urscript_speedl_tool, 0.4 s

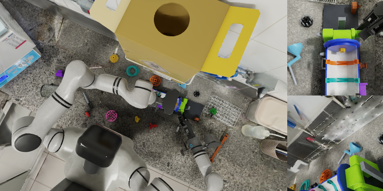R 201 861 -11, -25 51 82, 66 71 -24, 26. L 72 830 43, 24 97 -9, -33 0 -94, 24. Camera 933, 0 99 11, 100 0 0

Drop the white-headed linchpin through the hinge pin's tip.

speedl(in_tool([-0.007, 0.003, -0.104, -0.06, 0.05, -0.05]), a=5) # right
rq_move(149) # right
speedl(in_tool([0.000, 0.000, 0.000, 0.00, 0.00, 0.00]), a=5) # left
rq_move(154) # left
